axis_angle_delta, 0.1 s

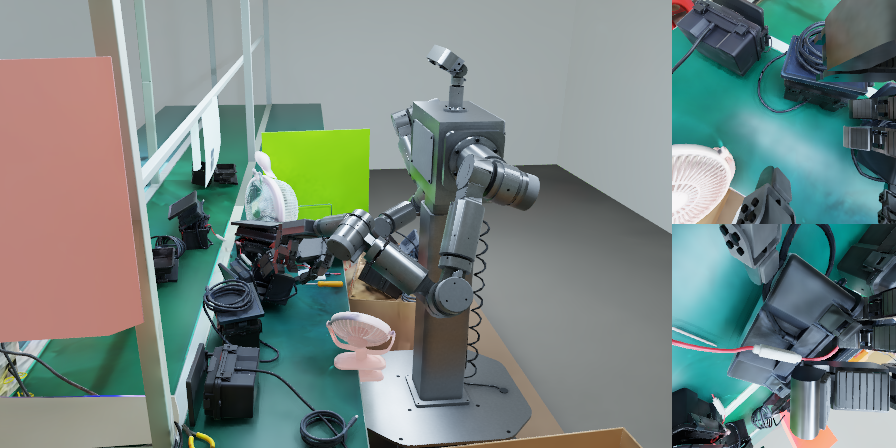R 490 10 107, 47 -20 -86, -88 -11 -46, 71, tips -57 -51 145, -83 -140 146, -51 -145 140, -6 -90 64. L 439 202 206, -7 25 -97, 85 -50 -19, 76, tips -58 70 137, -72 152 129, -53 184 130, -11 105 33. Camera 529 1772 906, -10 -93 -34, -99 11 0

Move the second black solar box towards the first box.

right position: -2.5 1.9 -0.4; rotation: 0.57 0.08 -0.82 6.1; gripper: 2.2; thumb: -0.1 0.0 0.0; index: 0.1 0.2 0.0; middle: 0.0 -0.1 0.0; ring: 0.0 0.0 0.0
left position: 0.0 0.0 0.0; rotation: 0.15 0.89 -0.43 0.1; gripper: 7.7; thumb: 0.0 0.0 0.0; index: 0.0 0.1 0.0; middle: 0.0 0.0 0.0; ring: 0.0 0.0 -0.1
